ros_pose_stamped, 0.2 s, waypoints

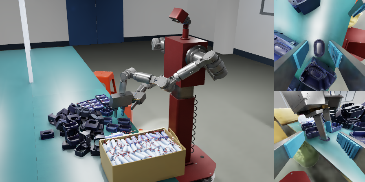R 398 -33 67, 68 69 -22, 69 -71 -10, 73. L 465 1 36, 6 -25 -97, -98 -21 0, 43. Camera 943 1681 840, -32 -88 -34, -94 34 0
right_pose: {position: {x: 0.3985, y: -0.0331, z: 0.0667}, orientation: {x: -0.736, y: -0.264, z: -0.561, w: 0.270}}
right_gripper: {position: 0.0727}
left_pose: {position: {x: 0.4654, y: 0.0009, z: 0.0355}, orientation: {x: 0.770, y: -0.625, z: 0.103, w: 0.081}}
left_gripper: {position: 0.0429}

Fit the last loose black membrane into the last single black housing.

right_pose: {position: {x: 0.3985, y: -0.0331, z: 0.0664}, orientation: {x: -0.737, y: -0.265, z: -0.561, w: 0.270}}
right_gripper: {position: 0.0740}
left_pose: {position: {x: 0.4647, y: 0.0009, z: 0.0279}, orientation: {x: 0.770, y: -0.625, z: 0.103, w: 0.081}}
left_gripper: {position: 0.0418}
